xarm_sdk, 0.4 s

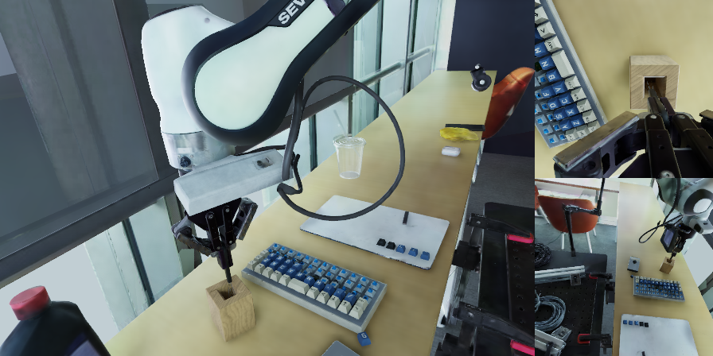R 665 277 135, -2 -1 -100, 39 92 -2, 8. Camera 352 557 450, 56 -72 -41, -81 -57 -9
arm.set_servo_cartesian([665.4, 277.3, 134.7, -178.8, -0.7, 157.1])
arm.set_gripper_position(73)

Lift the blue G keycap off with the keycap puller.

arm.set_servo_cartesian([667.8, 280.2, 118.4, -179.8, 0.1, 157.3])
arm.set_gripper_position(1)
